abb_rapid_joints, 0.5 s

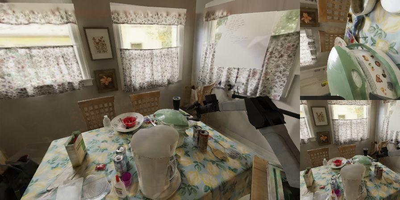R joints -40 137 110 -6 -38 68, 550 -284 222, 90 4 -43, -43 -3 -90, 74. Camera 235 469 662, 63 -69 -36, -75 -65 -7
MoveAbsJ [-40.0,137.2,110.2,-6.2,-37.6,67.8], vmax, fine, tool0;
g_MoveTo 73.7;

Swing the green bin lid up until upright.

MoveAbsJ [-38.4,141.3,114.0,-6.3,-37.3,67.3], vmax, fine, tool0;
